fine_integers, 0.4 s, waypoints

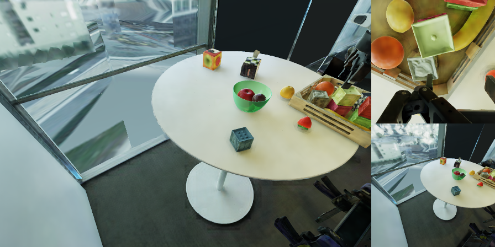R 458 -331 159, 3 0 -100, -52 86 -1, 69. Camera 312 441 511, 59 -39 -71, -56 -83 -1
45817,-33120,15878,-8359,29973,-97,6891

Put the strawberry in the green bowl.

45583,-22609,14289,1877,31432,21,6871
